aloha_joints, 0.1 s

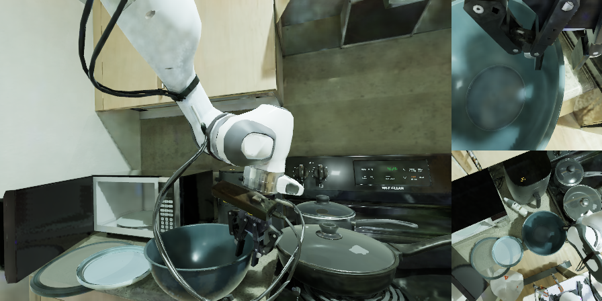R joints -4 5 -16 -132 22 134 -18, 495 -138 119, 7 24 -97, -28 -93 -25, 40. Camera 0 -291 359, 93 38 2, 38 -93 -3
[-0.075, 0.088, -0.286, -2.304, 0.377, 2.332, -0.322, 0.46]

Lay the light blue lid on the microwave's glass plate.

[-0.076, -0.066, -0.296, -2.353, 0.363, 2.217, -0.317, 0.46]
